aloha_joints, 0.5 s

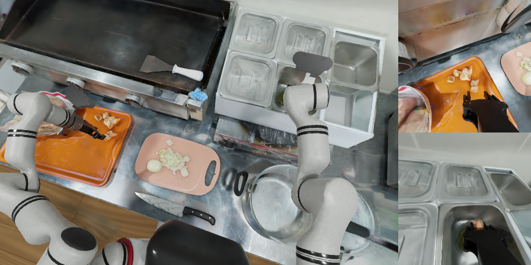R joints 101 93 -121 -4 -123 -62 201, 654 -189 230, 62 -16 -77, -8 -99 14, 30. L joints -18 -65 79 61 110 93 -140, 321 507 78, 16 -7 -98, -38 -92 0, 47. Camera 146 20 901, 34 11 -93, 31 -95 0
[-0.310, -1.126, 1.386, 1.063, 1.919, 1.619, -2.440, 0.75, 1.768, 1.630, -2.120, -0.072, -2.145, -1.083, 3.504, 0.48]

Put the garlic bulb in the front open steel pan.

[-0.312, -1.126, 1.387, 1.061, 1.919, 1.618, -2.438, 0.75, 1.779, 1.635, -2.115, -0.048, -2.139, -1.074, 3.489, 0.37]
